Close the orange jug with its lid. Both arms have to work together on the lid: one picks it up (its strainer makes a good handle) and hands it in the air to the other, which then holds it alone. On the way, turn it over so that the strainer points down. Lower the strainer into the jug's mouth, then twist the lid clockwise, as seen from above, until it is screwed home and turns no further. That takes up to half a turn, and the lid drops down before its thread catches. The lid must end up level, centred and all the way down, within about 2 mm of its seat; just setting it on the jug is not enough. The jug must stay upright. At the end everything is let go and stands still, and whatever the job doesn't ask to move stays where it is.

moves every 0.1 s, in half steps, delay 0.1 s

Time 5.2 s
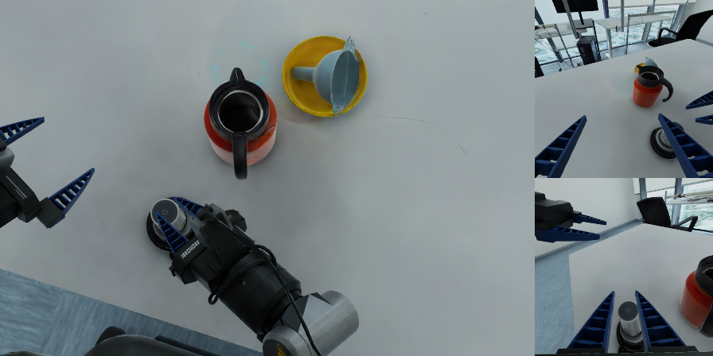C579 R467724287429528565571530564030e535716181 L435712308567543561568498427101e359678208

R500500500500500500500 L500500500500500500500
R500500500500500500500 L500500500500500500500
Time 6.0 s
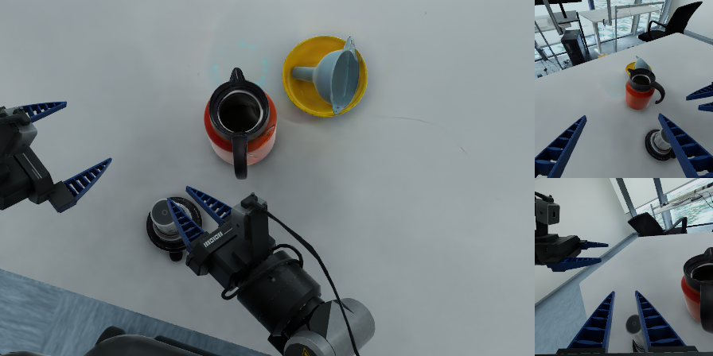C579 R470718289429521568568545558030e536715179 L439710309569546556564497423101e356677215

R500516492499498490540
R500534485500494479540
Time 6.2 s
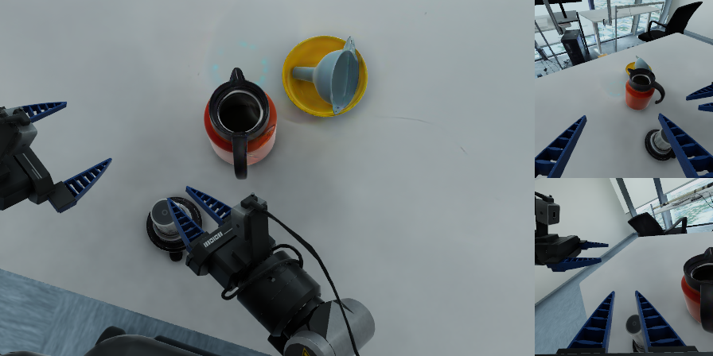C579 R470719288430523567569543558044e536715179 L439710309569546556564497423101e356677215

R498558473499488465540
R500574466500486454521
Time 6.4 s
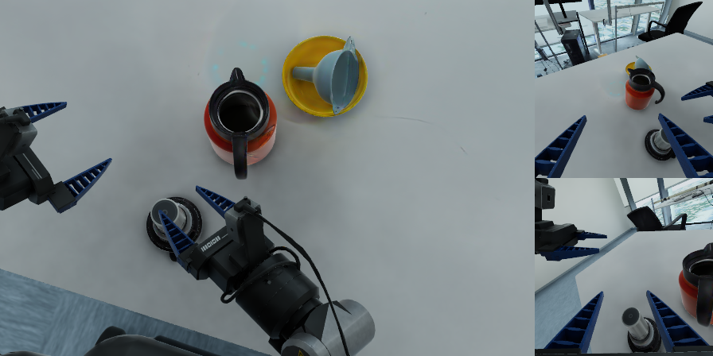C579 R470726286431532564572534560076e537715179 L439710309569546556564497423101e356677215

R497576465501486451509
R497576465501486451500
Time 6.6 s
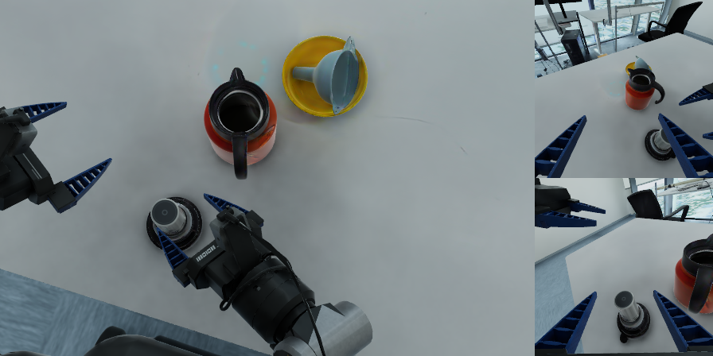C579 R470734282435545561574520564084e537715179 L439710309569546556564497423101e356677215

R497560471501488462500e508500506
R495544478500490473500e509500508
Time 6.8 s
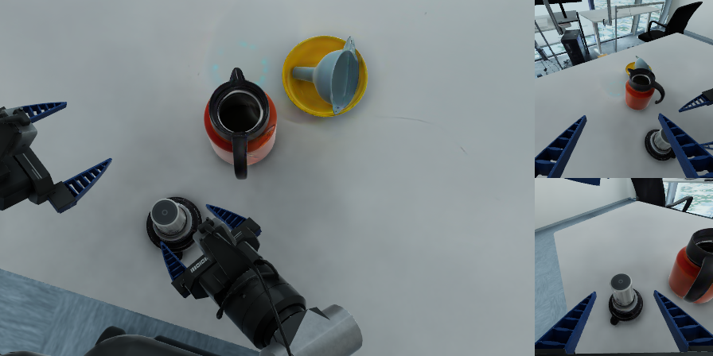C579 R470741279440554559573509567085e537715179 L439710309569546556564497423101e357677215

R498524488500494485500
R499508496
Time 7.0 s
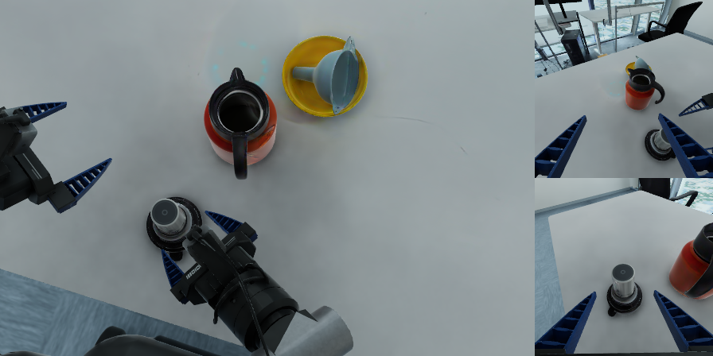C579 R470744278441557557572505569085e538715180 L439710309569546556564497423101e357677215

hold
hold
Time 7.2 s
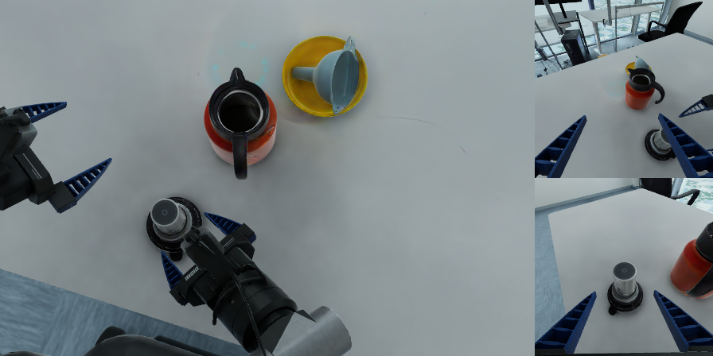C579 R470744278441558557572505569085e538715180 L439710309569546556564497423101e357677215

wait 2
R492508507
R483516514
R472524524
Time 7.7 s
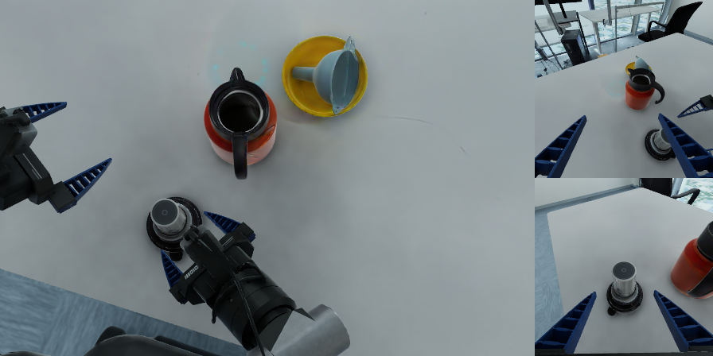C579 R468746279442558557572504569085e536715181 L439710309569546556564497423101e357677215

R466530532
R463532535e488508542
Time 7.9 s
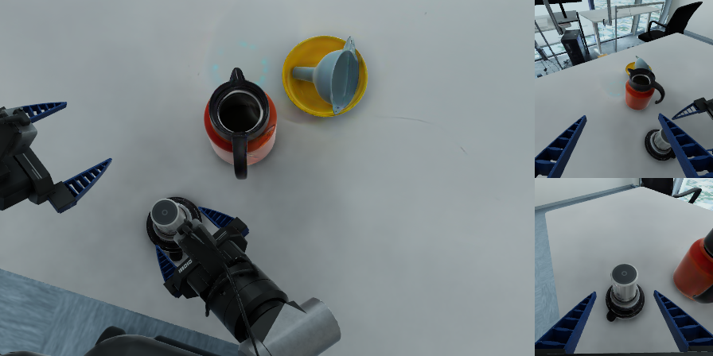C579 R465749282442558557572504569085e534716184 L439710309569546556564497423101e357677215

R463532535e494506546
R471526528502498499460
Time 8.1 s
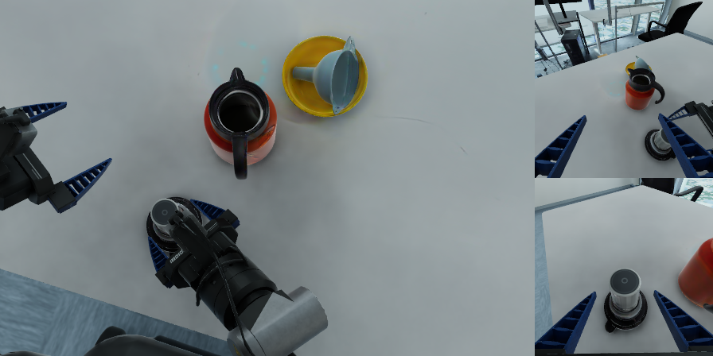C579 R462753286442558557572505569085e533717188 L439710309569546556564497423101e357677215

R477518520500500500460
R487508511500500500460
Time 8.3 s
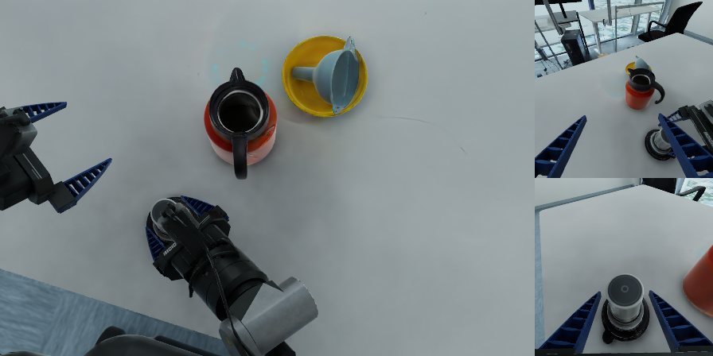C579 R459755288442558557572504569051e532717190 L439710309569546556564497423101e357677215

R493500504500500500478e506500511
R498498501500500500484e509498508
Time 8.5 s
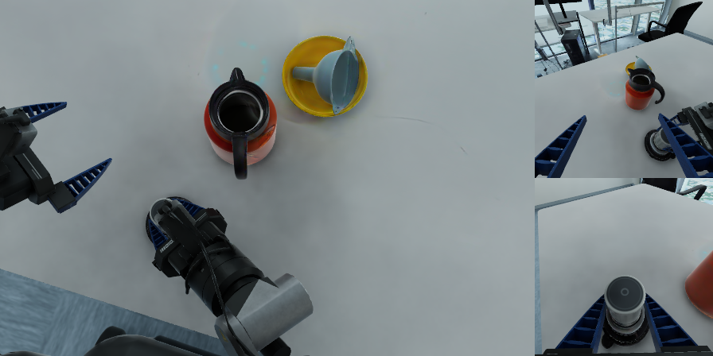C579 R459755288442558557572505569047e532717192 L439710309569546556564497423101e357677215

R500498500500500500484
R500498500500500500484
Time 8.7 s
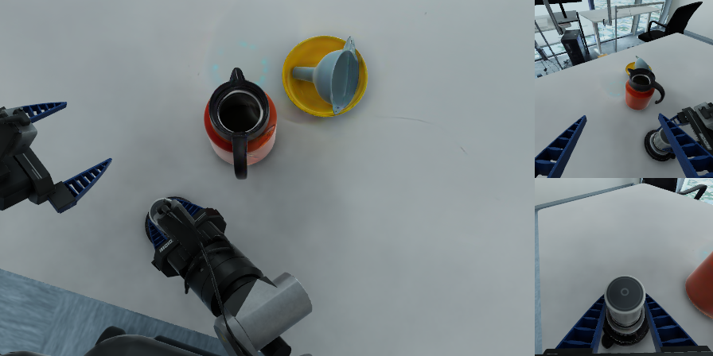C579 R459755288442558557572504569047e533717192 L439710309569546556564497423101e357677215

hold
R501482502503500501490 L500488500500504500500
R501466502503500503490 L500476500499506503500
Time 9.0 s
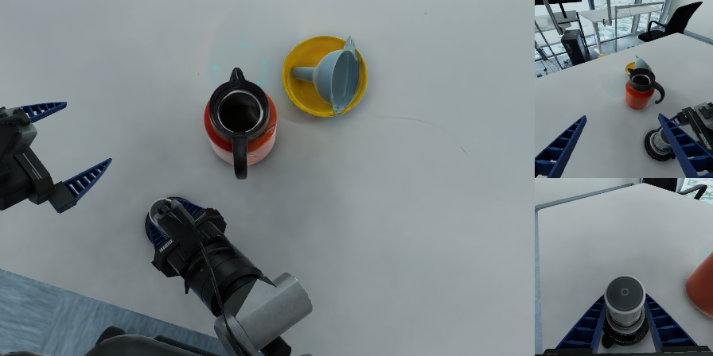C579 R458754288441557557572504569047e533717192 L440709309570546555563496422101e356676216

R501444502509502508490 L497462503500510506500
R500430500514504512490 L501448502500514506500
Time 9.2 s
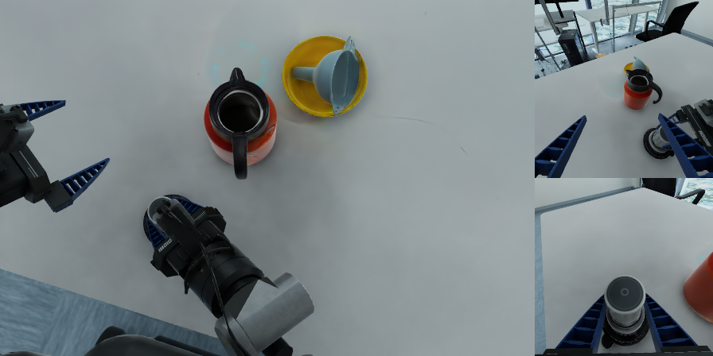C579 R458748289440554559572504569047e533717191 L439706309571548552560497420101e355674218

R505416503512512524490e517496474 L499440504500514508500
R512408505505518536490e513496469 L497434505500516508500
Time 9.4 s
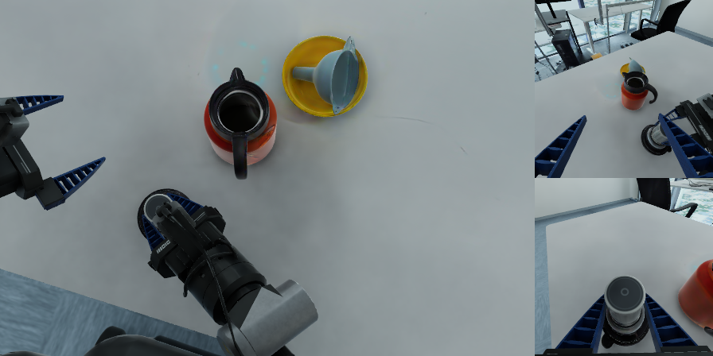C579 R459739289439546564574507566047e534717188 L440700309573550548556498417101e353670222

R533402511499522549490 L509430503500520508500
R549400516490528562490 L522430504501522510500
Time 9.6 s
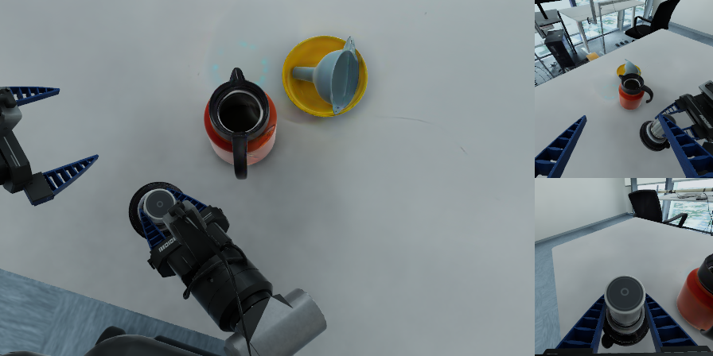C579 R461729290436535568576521561047e535716185 L440693308575552542550498413101e352666227

R570406524483528572490 L540434502500524513500
R580412527480526582490 L553440502500524513500
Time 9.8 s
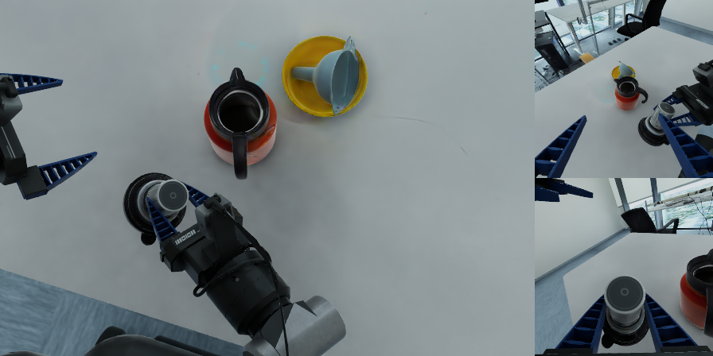C579 R467718292435521573572546551047e537715181 L444686308576555535542499409101e352660236

R596430533472522584490 L565454499499524511500
R599442534466514590490 L573468498499524511500
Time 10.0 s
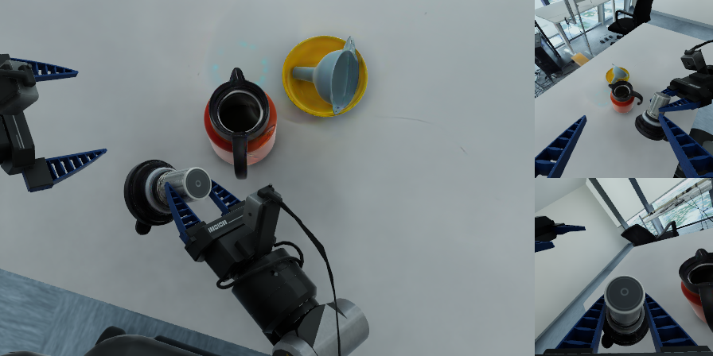C579 R476709295436508576556573540047e542714180 L451681308577558528534500406101e353651245

R588470533468508577490e564480511 L579484498499524511500
R565490526476504551490 L546496500500514508500
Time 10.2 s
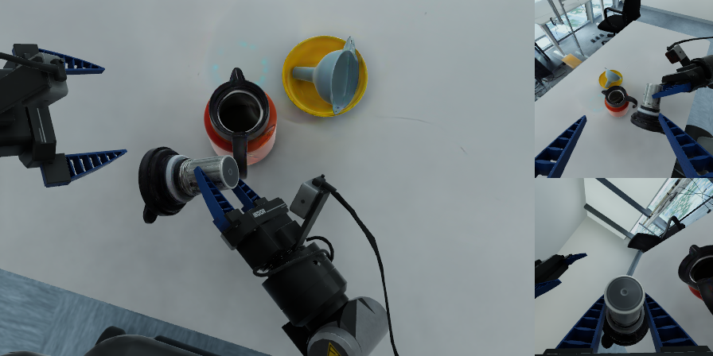C579 R485705298437497578531591528047e548712180 L460679307577560520525501403101e355641252

R574496527472502559490 L542502501499512511500
R587494531460498580490 L560498498499518509500
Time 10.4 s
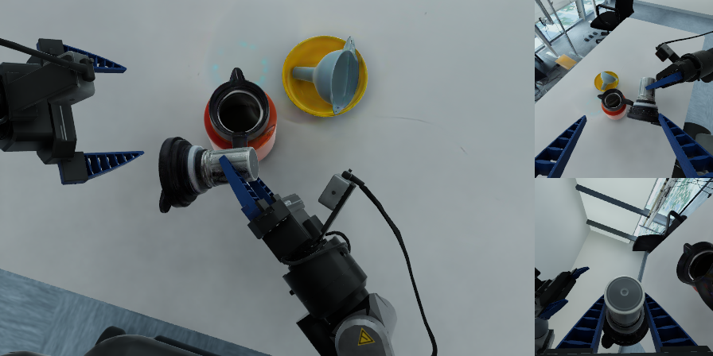C579 R491704300438492578512597519047e549711181 L465679306577562516519501402101e361627256

R562502523474498550490 L540504506499510511500
R557500522475496546490 L551510503497510509500
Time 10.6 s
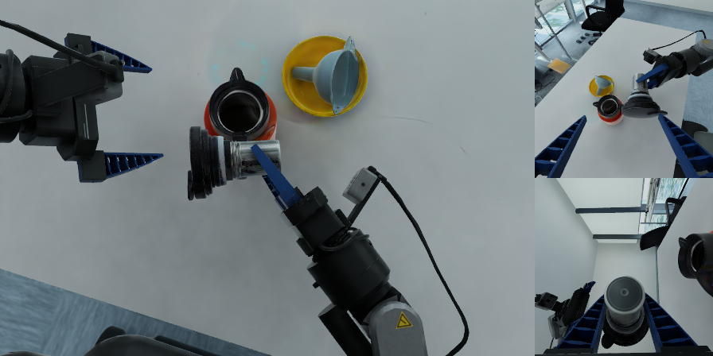C579 R499705303440488579491599508047e549712183 L470678307576564512515501401101e369615259

R564498524458492566490 L573510498499516509500
R577502530451492566490 L583512497499520509500
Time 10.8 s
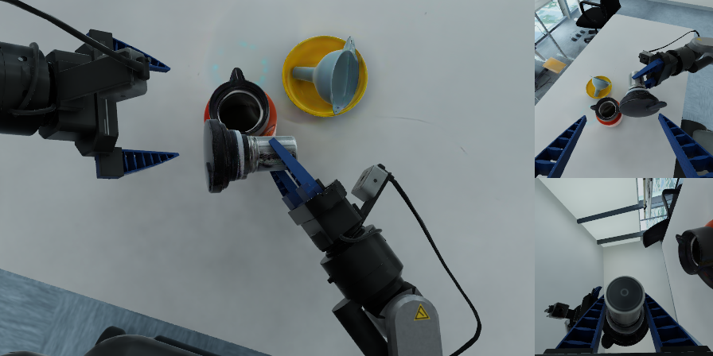C579 R505704305441486579466594492047e551711185 L477679307574566508509502400101e378609264

R555500521457490556490 L579514496499518509500
R541500517462490547490 L572516496498514507500
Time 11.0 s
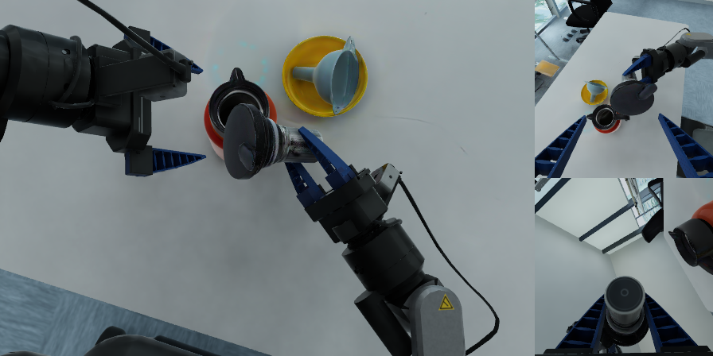C579 R512704308441486580447581475047e555710187 L485680307573569503503501400101e386606269

R517500507472492536490 L560516496498512507500
R503500503479494527490e503498503 L547516496499508504500
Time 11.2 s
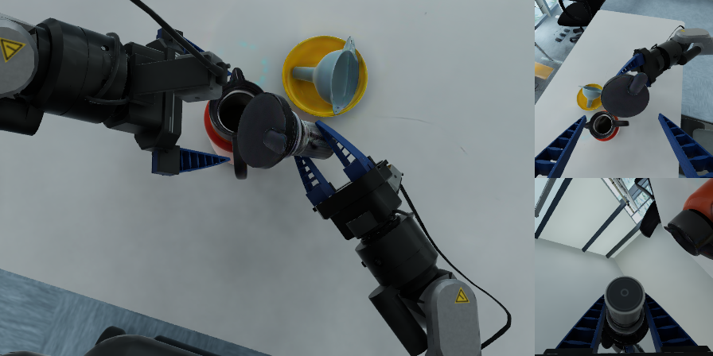C579 R514704309441486580437569465047e557708188 L492682306571570499499500400101e393605273

R497500499490496514490e496502501 L529512497
L515510500
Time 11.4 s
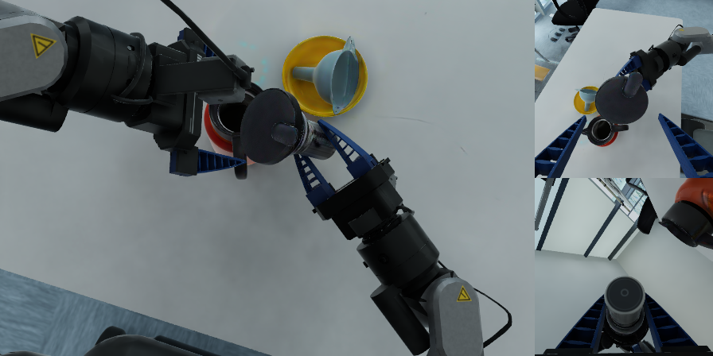C579 R514704309440486579433563461047e557708188 L495683306571571498497500400101e396605274

L506504500
hold
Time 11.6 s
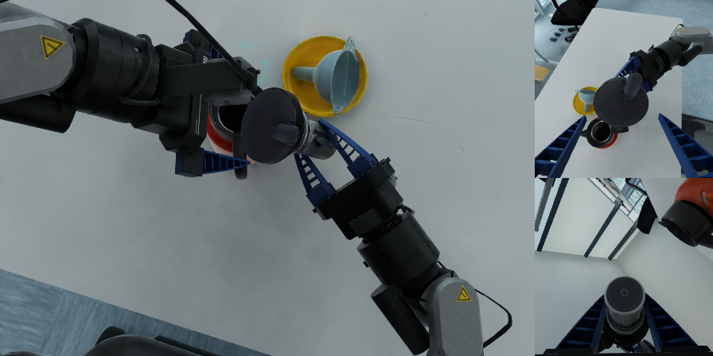C579 R514704309441486579433564461047e557708188 L496684306571571498497500400101e397605275

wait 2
L506504500
L511508503499502503500
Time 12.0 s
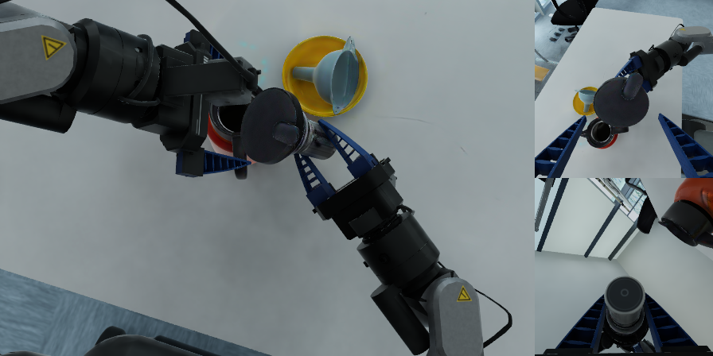C579 R514704309440486579433563461047e557708188 L496684306571571498497501400101e398605275

L516514503
L520518502
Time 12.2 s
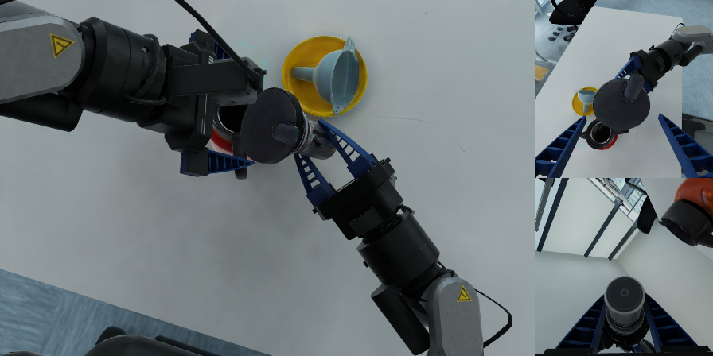C579 R514704309440486579433563461047e557708188 L498685306570571497496500400101e400606276

L520520502
L519520500
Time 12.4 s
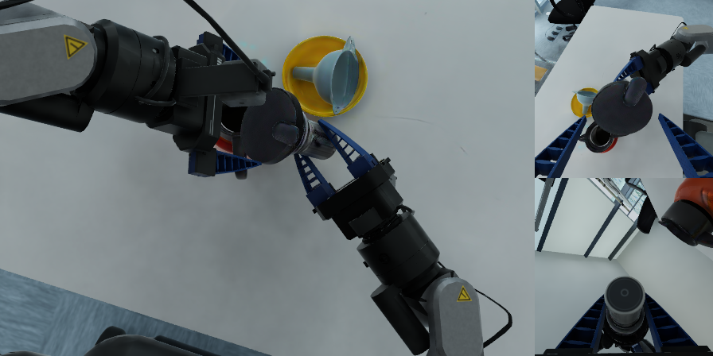C579 R514704309440486579433563461047e557708188 L500687306570571497496500400101e402606278

L516516499
L513512500
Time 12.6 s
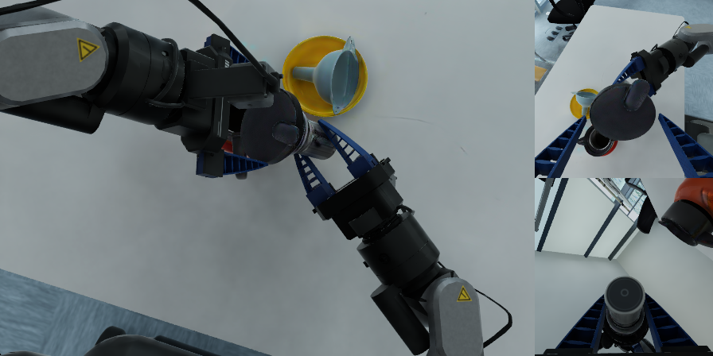C579 R514704309440486579433563461047e557708188 L501689306570571497496500400101e404607279

L507506502501498502474
L503504501501498502474
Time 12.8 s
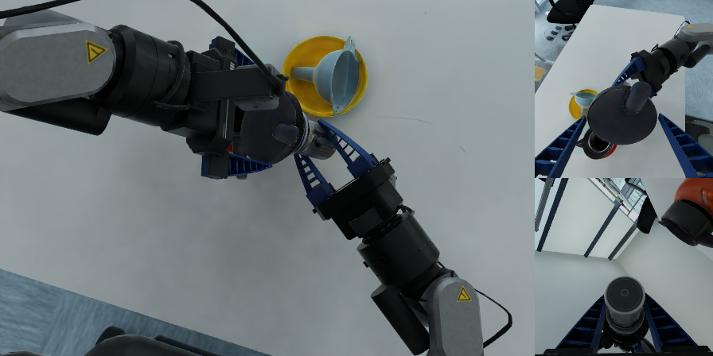C579 R514704309440486579433563461047e557708188 L502690306570572498497500400096e405607279

L502502499500500500480
L500500500500500500480
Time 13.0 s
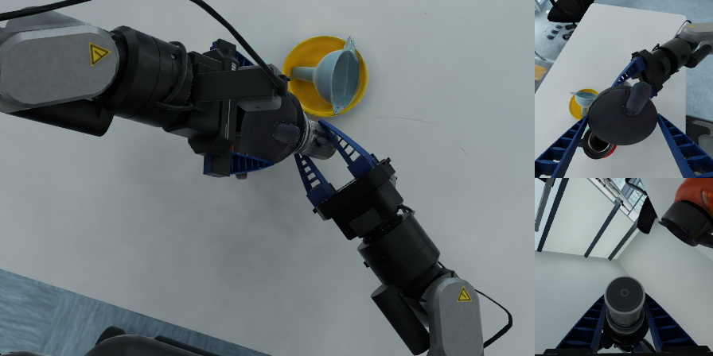C579 R514704309441486579433563461047e557708188 L502690306570572498497500400096e405607279

L500500500500500500480
hold
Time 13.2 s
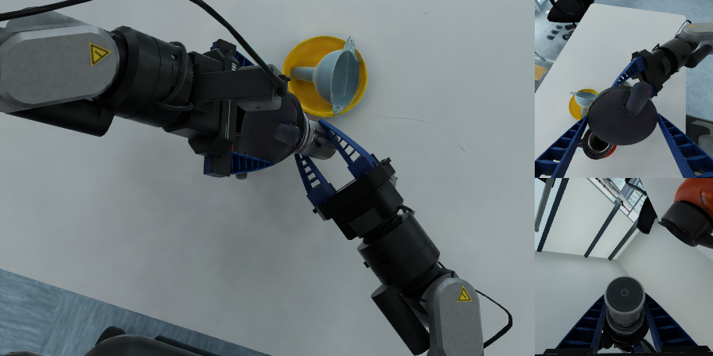C579 R514704309441487579433563461047e557708188 L502690306570572498497500400096e405607279

L500500500500500508507
L500502500500500515500
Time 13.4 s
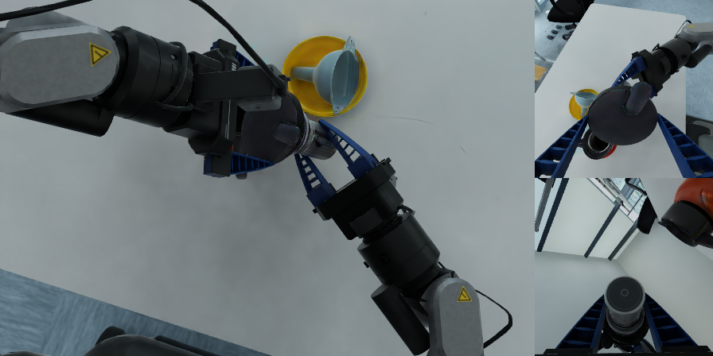C579 R514704309441487579433563461047e557708188 L502690306568573498497499400096e406606279

L500502500501502523500
L500502500503502529500
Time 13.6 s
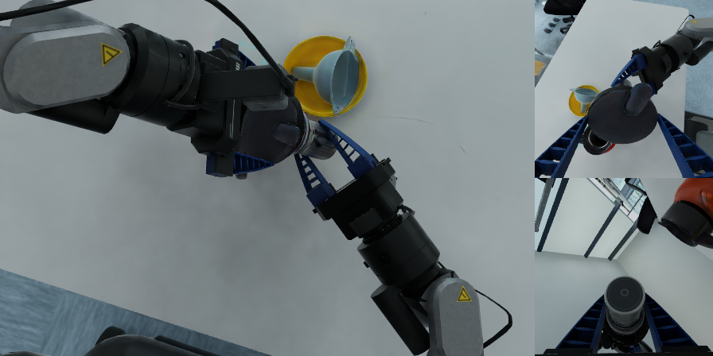C579 R514704309441487579433563461047e557708188 L502690306562578497497499400096e411603277

L500502500504500526500
L500502500502500520500
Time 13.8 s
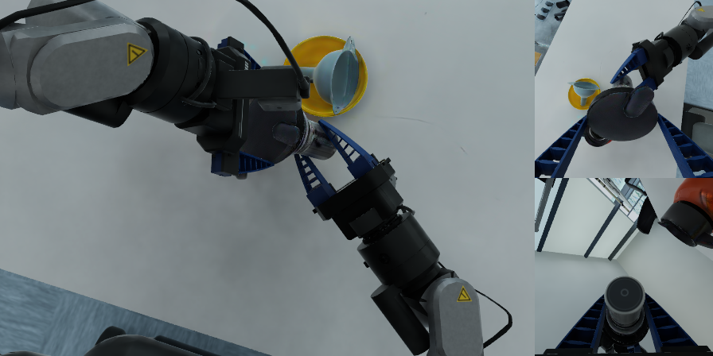C579 R514704309441487579433563461047e557708188 L502690306554584498497500400096e417600275

L500502500501502510490
hold
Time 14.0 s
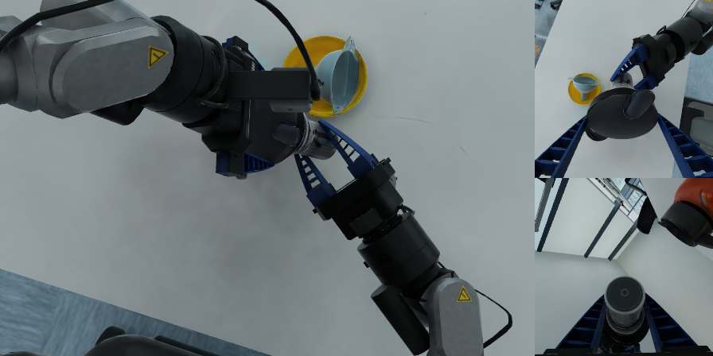C579 R514704309441487579433563461047e557708188 L502690306551586498497500400096e420599274

hold
hold
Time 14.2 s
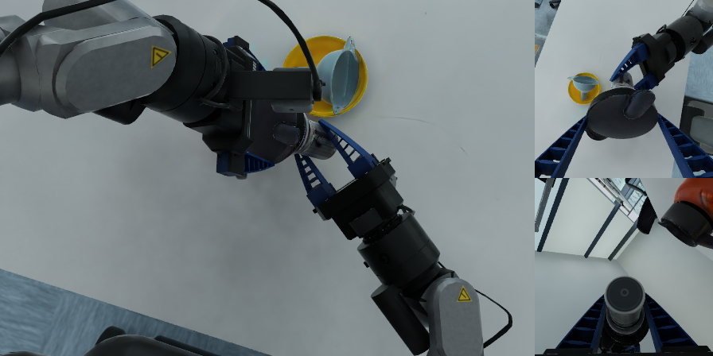C579 R514704309441487579433563461047e557708188 L502690306551586498497500400096e421599274

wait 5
R500498500500500500529
R500498500500500500529
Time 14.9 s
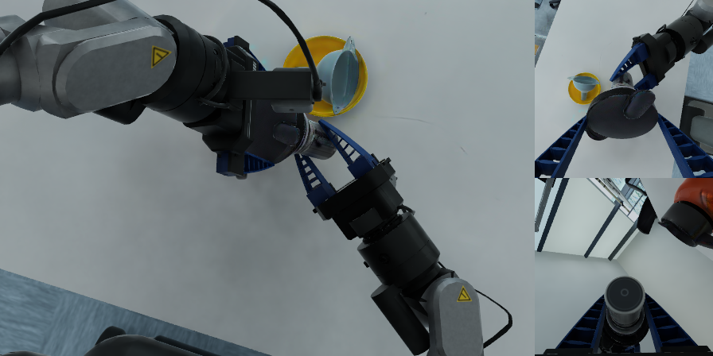C579 R514704309441486579433563461054e557708188 L502690306551586498496500400096e421599274

R500500500500500500521
R505510503
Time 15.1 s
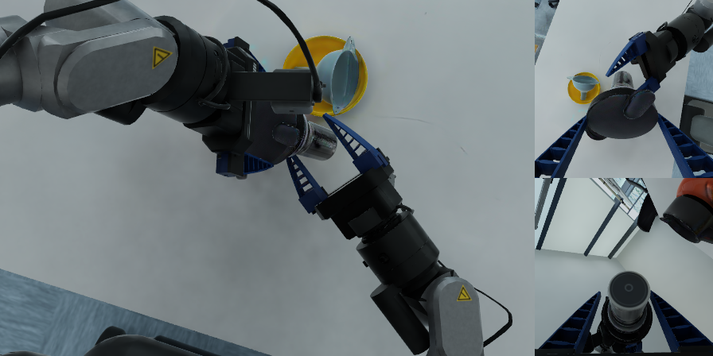C579 R514703308440486579433564461074e557708188 L502691306550586498496500400096e421599274

R504508501
R503506501
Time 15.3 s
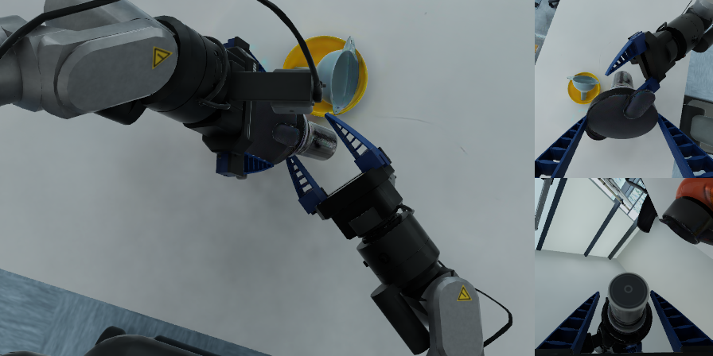C579 R514704308440486579433563461075e557708188 L502691306550586498496500400096e421599274

R503504501
R508504491
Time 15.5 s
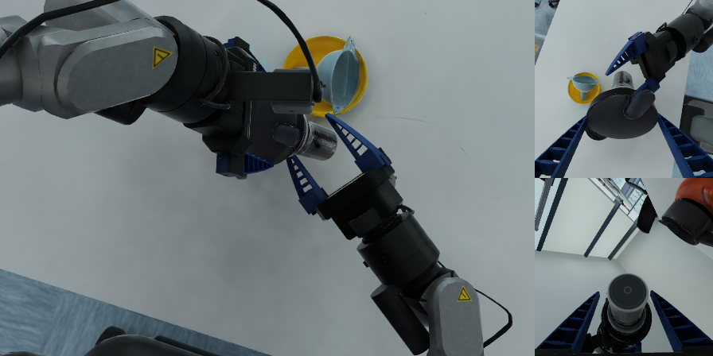C579 R514704309440486579433563461075e557708188 L502691306550586498496500400096e421599274

R515504481
R524506469503502497500
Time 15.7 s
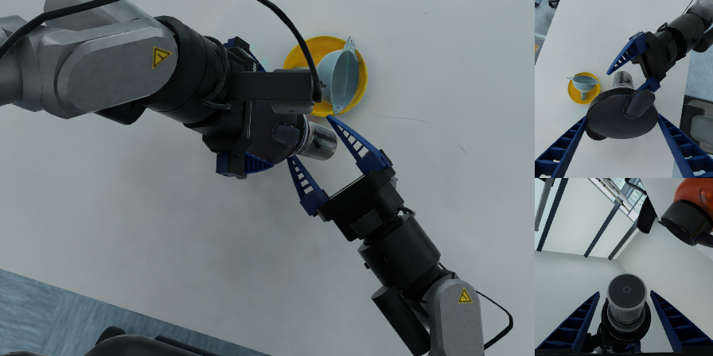C579 R515704307440486579433563461075e557708186 L502691306550586498496500400096e421599274

R530506463506502492500
R530512461514504477500 L498498507501498504490
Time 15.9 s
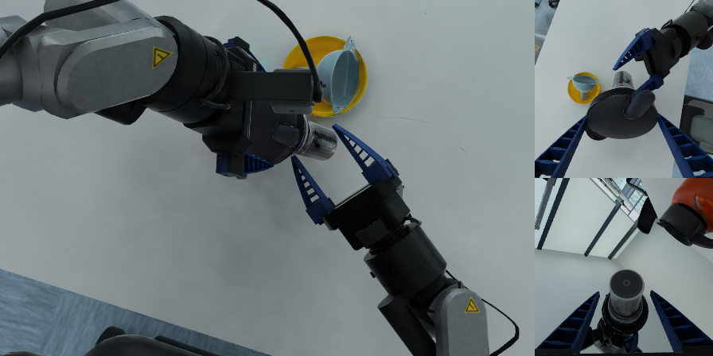C579 R518705303440486579435566463075e557708183 L502691306550586498496500400096e421599274

R526514462522504462500 L493498513502498506490
R508524472527504447500 L489500518511510509490e502506506
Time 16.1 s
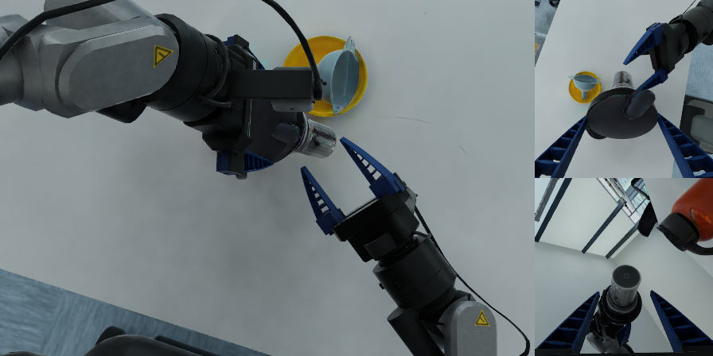C579 R520707299440488579445577469075e557707180 L502690308549587499497501400096e421599274

R495532483530504436500 L484502524521522512490e500508508
R479542488536502428500 L486504528528540514490
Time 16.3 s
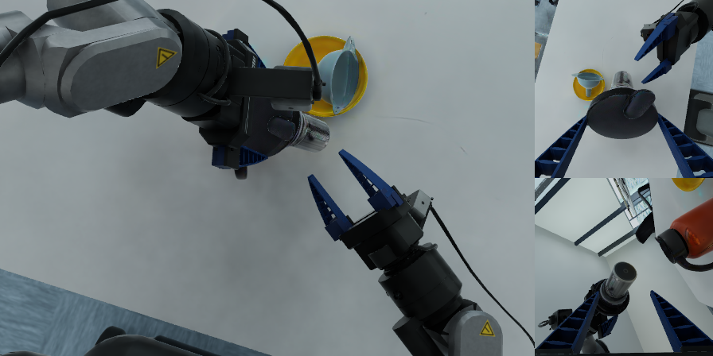C579 R520710297439494579465592480075e556707178 L500690310545589502489508401096e422600275

R474548489540498420500 L482508531533552519490
R465554490541494418473 L483516533536562522490
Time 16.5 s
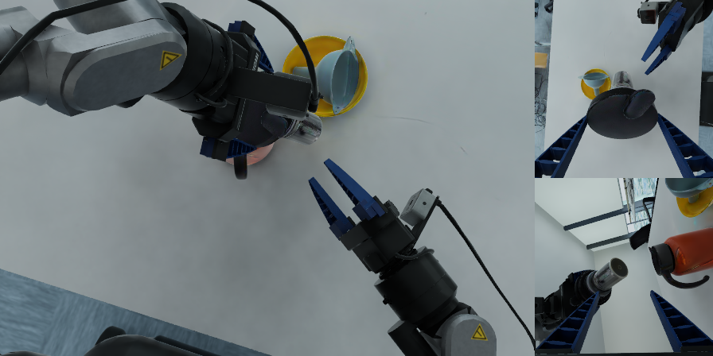C579 R517716296438501578496600495075e555708177 L498691314540592506469519407096e423600275

R463558491544490415473e472514496 L481520533539572523490
R461562489546486414485e470514499 L479524534538580528490e505526523
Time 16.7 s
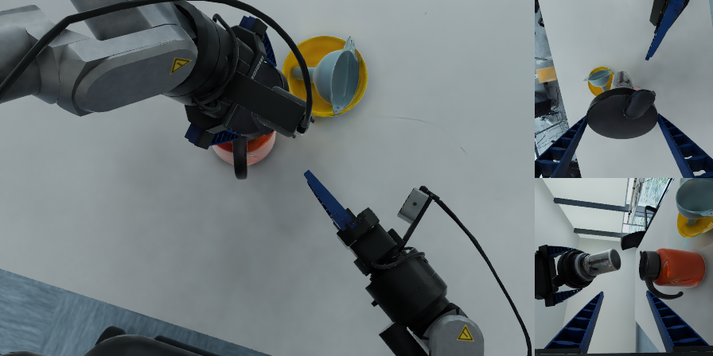C579 R513723295436509577529595512050e552709177 L496693318534594510443529423096e424602276

R463562491547484416500 L479526534535584531490e506528525
R461564489544480421500 L484526530530582530490
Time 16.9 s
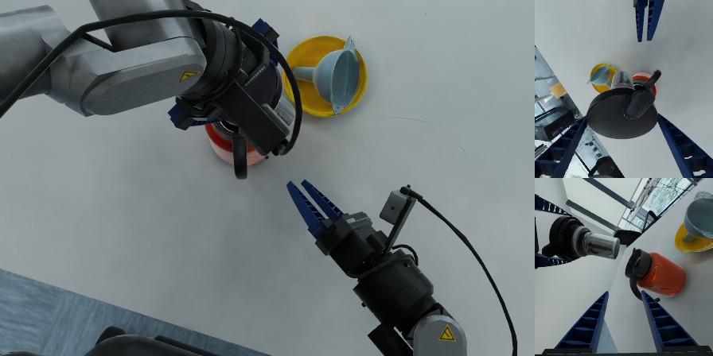C579 R510730294436517575557576531048e550710177 L494695322526596514418529451096e425604278

R460564492543478424500 L484528528529582531490
R460562498540478433500 L488528523524578530490
